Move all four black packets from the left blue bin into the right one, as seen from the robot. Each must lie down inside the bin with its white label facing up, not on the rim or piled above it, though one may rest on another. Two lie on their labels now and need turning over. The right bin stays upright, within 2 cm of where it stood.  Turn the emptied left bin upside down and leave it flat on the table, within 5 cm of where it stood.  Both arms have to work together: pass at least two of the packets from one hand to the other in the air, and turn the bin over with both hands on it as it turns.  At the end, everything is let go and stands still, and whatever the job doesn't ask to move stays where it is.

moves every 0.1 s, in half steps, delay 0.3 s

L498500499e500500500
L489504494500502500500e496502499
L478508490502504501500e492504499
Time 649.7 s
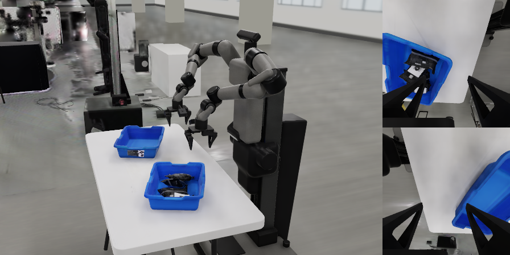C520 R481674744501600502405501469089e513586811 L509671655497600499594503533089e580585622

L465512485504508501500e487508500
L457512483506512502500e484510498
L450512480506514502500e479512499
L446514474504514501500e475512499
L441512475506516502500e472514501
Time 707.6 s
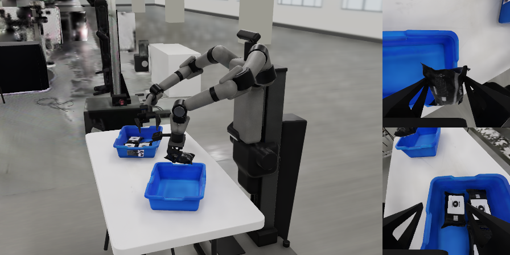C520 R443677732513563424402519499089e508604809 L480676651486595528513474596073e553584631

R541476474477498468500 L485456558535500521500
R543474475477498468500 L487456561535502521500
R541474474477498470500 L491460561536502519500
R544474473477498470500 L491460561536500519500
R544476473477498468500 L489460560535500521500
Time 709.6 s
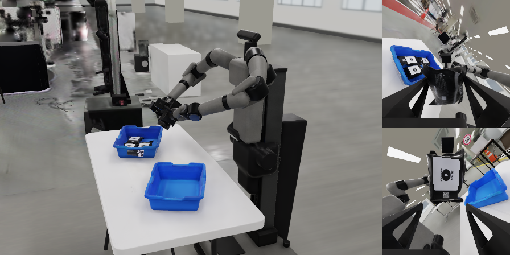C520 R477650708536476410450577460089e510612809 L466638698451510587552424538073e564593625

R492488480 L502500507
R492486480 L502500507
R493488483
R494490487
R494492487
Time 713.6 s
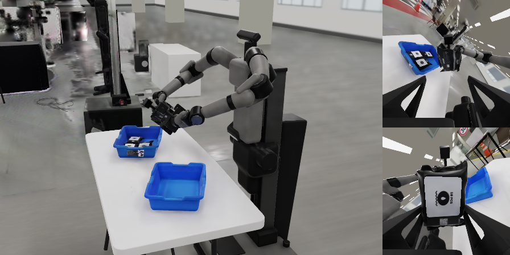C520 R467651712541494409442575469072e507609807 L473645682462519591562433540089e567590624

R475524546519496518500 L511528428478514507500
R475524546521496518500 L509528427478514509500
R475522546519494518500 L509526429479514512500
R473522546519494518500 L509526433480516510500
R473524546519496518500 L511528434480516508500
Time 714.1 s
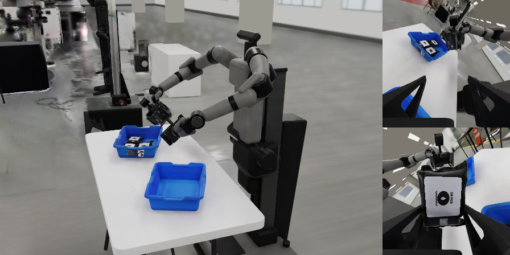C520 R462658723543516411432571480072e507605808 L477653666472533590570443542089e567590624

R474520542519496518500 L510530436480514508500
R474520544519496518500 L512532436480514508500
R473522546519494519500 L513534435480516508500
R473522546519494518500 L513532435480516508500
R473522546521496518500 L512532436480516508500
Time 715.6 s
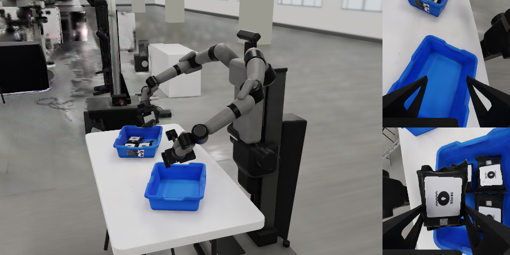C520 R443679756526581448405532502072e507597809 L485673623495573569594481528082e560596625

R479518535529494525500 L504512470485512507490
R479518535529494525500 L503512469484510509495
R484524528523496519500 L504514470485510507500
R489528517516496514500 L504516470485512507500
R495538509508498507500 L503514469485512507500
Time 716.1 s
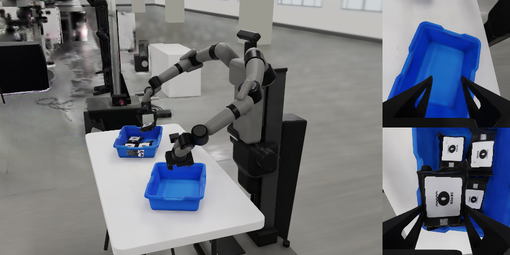C520 R438686767506597476400506502072e508595809 L487677616499582557598490517060e558597626

R503546499 L504514472485512507500
R507554498 L504514472483510507500
R507552498 L504514472483510507500
R503548497 L503512469485512507500
R499544496 L501510468484512509500
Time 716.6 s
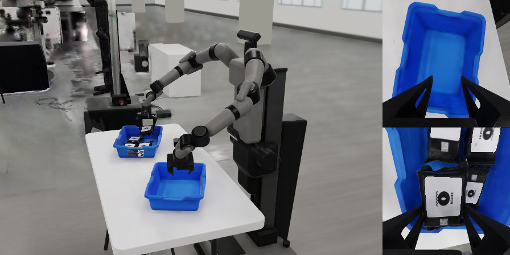C520 R436693770500599483400500501072e507598808 L488680609500589546600496507060e556598626

R501538496 L502514471485510507500
R502534494 L506514472485512507500
R499526496 L504512476487508506500
R501520498 L502508482492506506500
R499510497499500502514 L502504488
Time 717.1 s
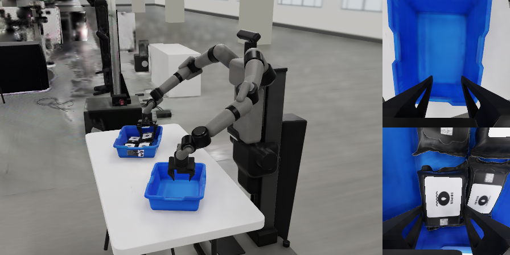C520 R436704769500599483400500501072e506604806 L489684601499595531600502495060e555599627

R499504497499500502514 L502502494
R499502497500500500510
hold
hold
hold
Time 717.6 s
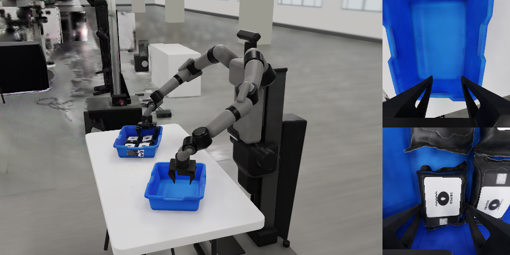C520 R436706769500599483400500501084e505606805 L490685599498596528600504492060e555599627

hold
R502490501
R502478501
R503454499
R499432502
R497420503
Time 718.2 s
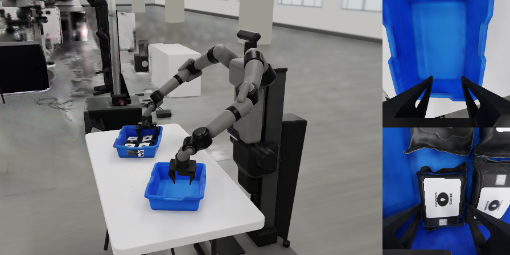C520 R436706769500599483400500501085e505605805 L490685599498596528600505492060e555599627

R496424505
R501440504
R503454503
R506462500
R506468500
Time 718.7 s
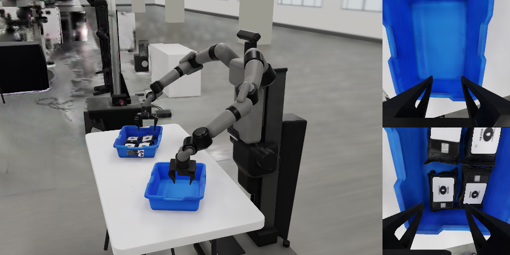C520 R435690769499599483400499501085e507597808 L490685599498596528600505492060e555599627

R504472501
R504478501
R506484500
R506486500
R506488500
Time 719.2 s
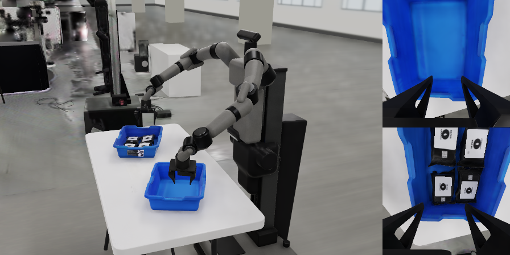C520 R435682769499599483400499501085e509592810 L490685599498596528600505492060e555599627

R504488501
R504486499
R507486498
R504488499
R504494499
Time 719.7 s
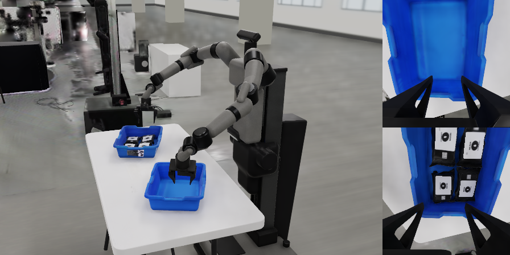C520 R435679769499599483400499501085e509590810 L490685599498596528600505492060e555599627

R506496500
R504496499
R504496499
R506498500
R504498499
hold
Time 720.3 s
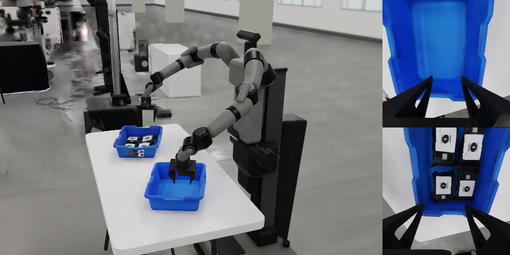C520 R435678769499599483400499501085e510589810 L490685599498596528600505492060e555599627

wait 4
R504496484500500500494 L502508501
R506492466500500500494 L504514501
R508490441497498501489 L509526503
R510490425495498502489 L511534506
R511492428495498502489 L508534507
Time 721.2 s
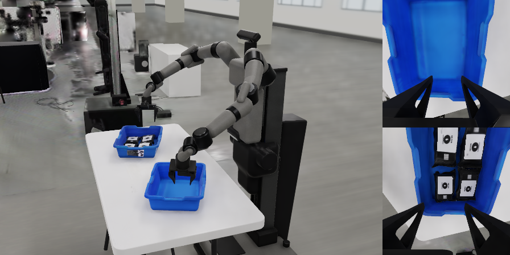C520 R437677768500599484400500502081e509589810 L490686599498596528600505492060e555600627

R509496429495498502490 L508532507501500498500
R509498427495500502494 L508530507
R512500419495498502500 L508532507
R506500447 L507522505
R506500449495498502500 L511516506500498500500
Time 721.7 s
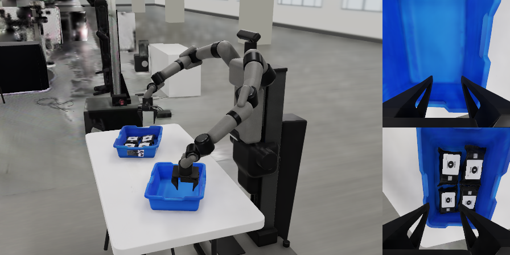C520 R440676752500598481400501502061e507590807 L493693599498596527600504493060e555603627

R506502441494502504500 L516514504
R511502421492500504500 L523516500
R510500442493498502500 L518508492
R507502450 L525504494
R506502443495500502500 L530502500
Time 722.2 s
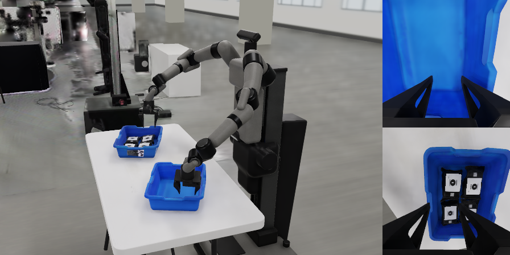C520 R443676738499597477400500501060e503594803 L495698601497596528600505492060e556605627

R510502419492498504500 L539500493
R504502448 L530498487
R508504448496500501500 L521494488
R509504439493500502500 L517492495
R514504420491500501500 L521490495
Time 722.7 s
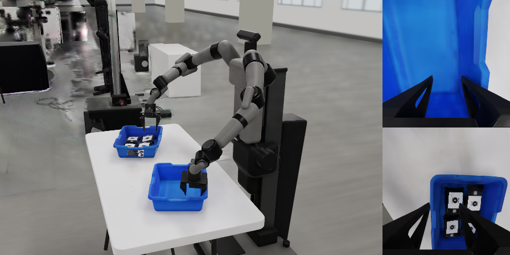C520 R446676721499596473400499499060e499599796 L502700600498596528600505492060e561603625

R508506448 L513492492
R505506451496500501500 L491482490
R503506444495502502500 L470470494
R511504423492500504500 L462464495
R509504446493500502500 L466474500
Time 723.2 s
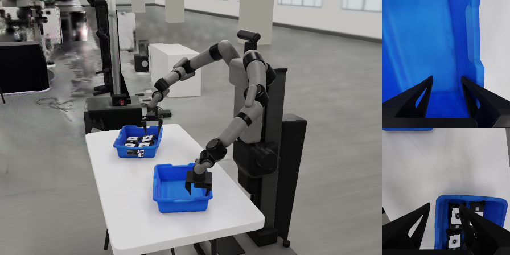C520 R449676708499595470400499499060e496604789 L506699600498596528600504493060e564601624

R505504451 L458472504
R502506448495504502500 L447466500
R513504424491500501500 L429456502
R511502446493500502500 L447468506
R505504451 L461480507496502499500
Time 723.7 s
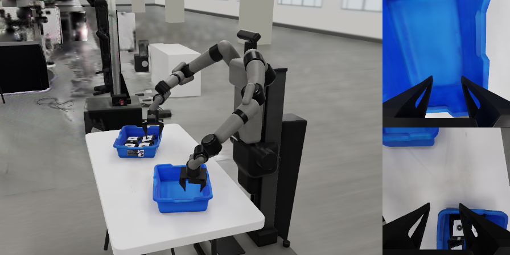C520 R451677696499594466400498500060e494608782 L499693598498596527600503494060e560600625

R504506442495502502500 L464480500492500497500
R512502419491500501500 L453476500492500499500
R509500446493500502500 L460476500
R502502452 L470486500492500499500
R501508443497502503500 L477496494486498497500
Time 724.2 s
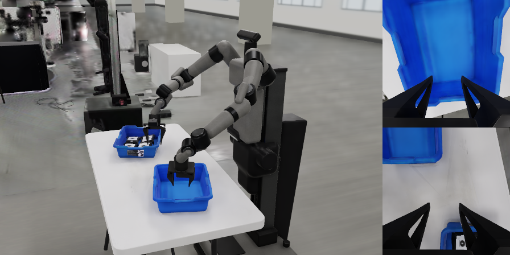C520 R455677681499592462400499500060e492613771 L487687598498597525600504494060e553600628

R509504429493500502500 L472496496485496499500
R514504424491500501500 L460490498482498502500
R509508427492502504500 L455490496478498501500
R507510451 L466492500487500502500
R509508450 L465492502485500501500
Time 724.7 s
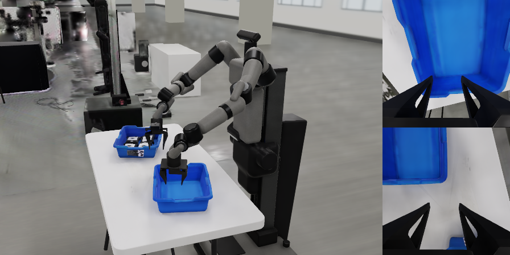C520 R458677666499591459400498499060e493617760 L480684596498599515600503496060e549599630

R503512444497502503500 L463494495478498501500
R508514437495502502500 L456492499476498502500
R514508437493500502500 L454490503480500501500
R505506455 L466492500487500502500
R502506465 L475496499489498500500
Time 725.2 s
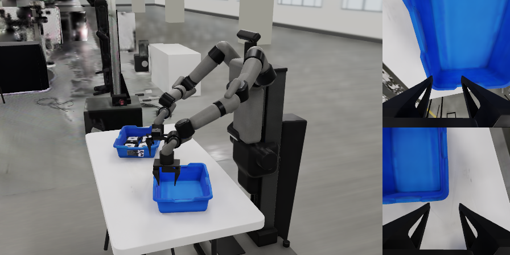C520 R460680653498590457400498500060e494619749 L473684594498600498600502498060e546597632

R499506468496500501500 L479492494489496502500
R503504469 L480490497489498502500
R502506477 L479490499491500501500
R500504481 L482494504494500500500
R499504485 L487496506
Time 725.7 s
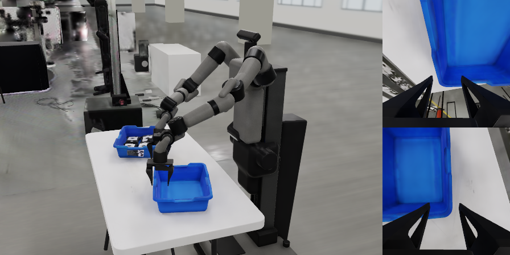C520 R462682643498589455400497499060e497620739 L467684593498599485600502500060e542597635

R500504487e507512492 L492496499496498501500
R500504487e507514492 L491494495494498500500
R505506487 L488494498
R505504485496500499500 L487494502496500501500e498502499
R501504490 L490494503e503502499
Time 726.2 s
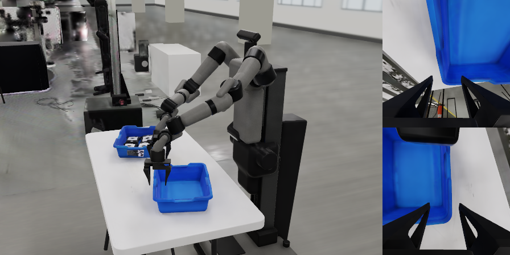C520 R462682640497589454400496499060e498620736 L465684593498598481600502499060e541597636

R499506496 L497498503
R497504497 L504504499
R497502497 L504502499
R497502497 L505502498
hold
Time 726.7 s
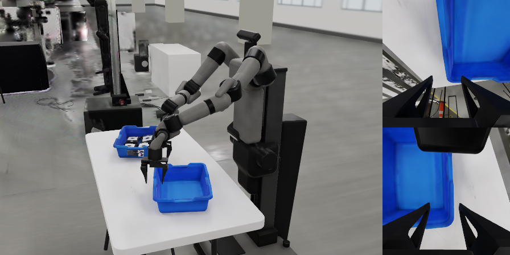C520 R463683639498589454400497499060e499621735 L462682593496598479600504498060e540598637

hold
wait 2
R495506496499498502500 L502506494500496500500
R493512491499496502500 L503510491498492499500
R490520486500490500500 L504520489500488500500
R488522481500486500500 L499528496501488503500
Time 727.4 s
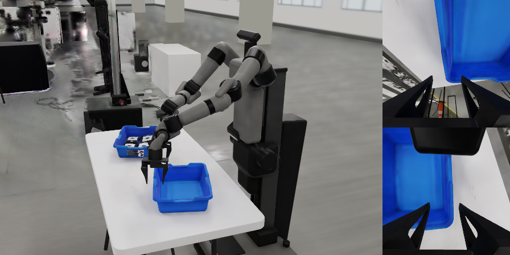C520 R462683638497588453400496499060e500621734 L463683592497598479600503500060e539598637

R486520485500490500500 L499532497500492500500
R491514484496494501500 L497534501500496500500
R498518489494496500480 L493532508502500501480
R499524496494498498480 L491534514504502501480
R501534503495500496491 L493534512503502499490
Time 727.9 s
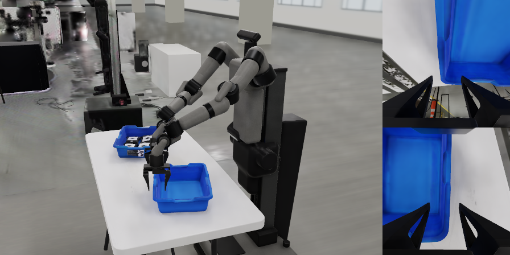C520 R459690635501588452400497492060e501620729 L465687588500597477599502510060e537602639

R501532503495500496500 L494536511
R501530498492500497500 L495538515
R501528498492500497500 L491538518
R502524501 L492528516
R500520500496500499500 L493522514
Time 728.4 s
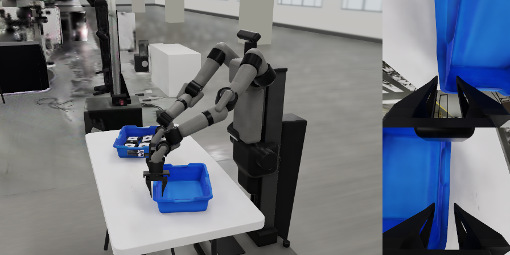C520 R459696634502585447400497491039e502621728 L464694587501597477599502512039e536609640

R499506496497500501460 L492510512502504501462
R503504499500500500460 L490504511502504501462
R501504503500502500474 L492500510502504501476
R498506506502502501479 L491504514502504501481
R498506506502502501479 L492502510502502501481
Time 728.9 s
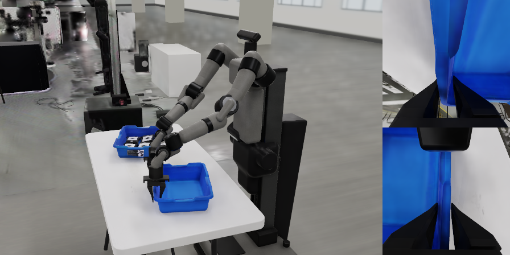C520 R459700633504583444400498491024e503623727 L464699587501597477599502511023e536616641

R499504502500500500479 L491504514502504501481
R497494501 L492494512
R497488503501500503490 L490484509503502503490
R492468504 L487464508502502505490
R489452500500500506490 L481448506502500507490
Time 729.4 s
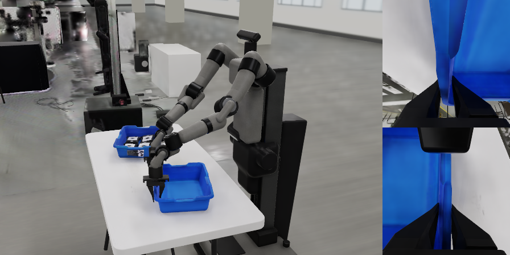C520 R459699633504583444400499491022e503623728 L464699587502597477599501511020e536616641

R484436496499498515490 L478430501500500513490
R478424496497498520481 L478420496498500518483
R479418493496496528482 L479410493496498528483e564440451
R483416494494496534483 L477406492494498534484e587450436
R494418492495492537484 L493412491493498538490
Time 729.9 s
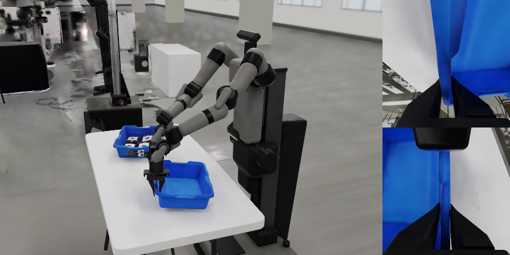C520 R458693635502583445400497491018e501623733 L464692589499598478599504511017e538605639

R498422493495492537485 L495414490491496542490
R492418493494492540485 L491410490491496543490
R494420492494492540490 L491412490491498543490
R496434492495494538490 L492424493490498541490
R498444493493494538490 L492434493490498539490
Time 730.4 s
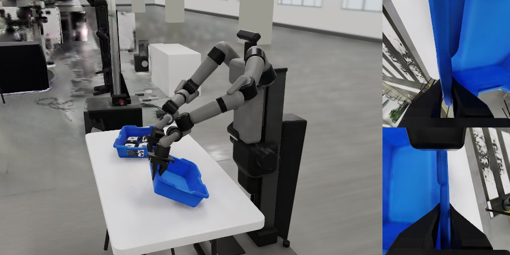C520 R454675635478578442407466489016e497621741 L463675590472593475593533515015e555593628

R499456497493494536490 L493446495491498537490
R501464498494494534490 L495454496491498537490
R501472496494494534490 L497456497489498536490
R503474497495494532490 L497458497489498536490
R503472499495494532490 L496458499490500535490
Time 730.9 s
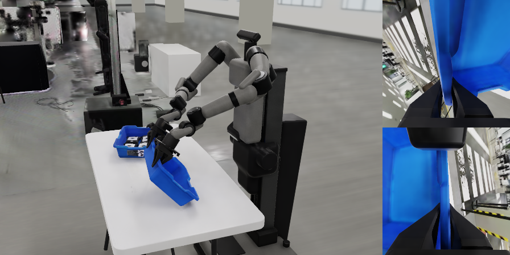C520 R452662634457564436424437489016e496620746 L462662589444577468577562516015e567587624

R503470497494494534490 L496460499489500536490
R506474496493494536490 L498462499488500538490
R508480496493496536490 L499464502488500538490
R511488500493496536490 L501470503488500538490
R513492498493496538490 L503478503488500540490
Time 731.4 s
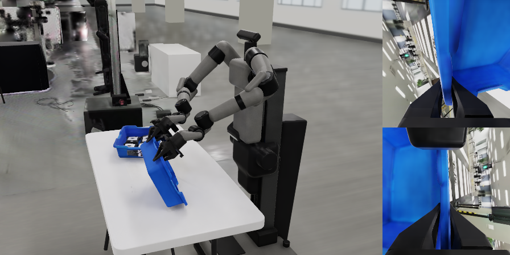C520 R452655634442545432446416491016e496621748 L463657589425555462554583513015e573588623

R513498498493496536490e516536502 L507484505488500538490
R513500498494498530490e518542502 L507488505488500534490e537576486
R515506499494498521490 L507492505489500526490
R518508498497496520490 L514502503490500522490
R519508494497496520490 L515504505490502522490
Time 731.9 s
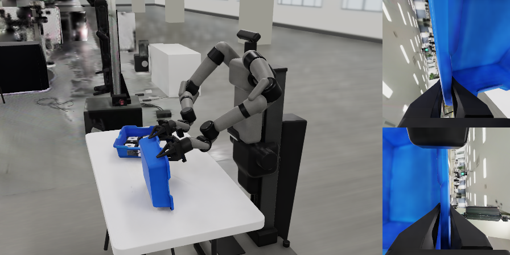C520 R454652634433518428478403496016e498625749 L465653590413526458525597508015e577596621

R518512496498496516490e521538501 L513506505491500520490
R517514495500496513490e523544506 L511506506493500514490
R513518500501498509490 L507502505493500512490
R511514498 L504498501495500509490e514540514
R507514498 Le508522507
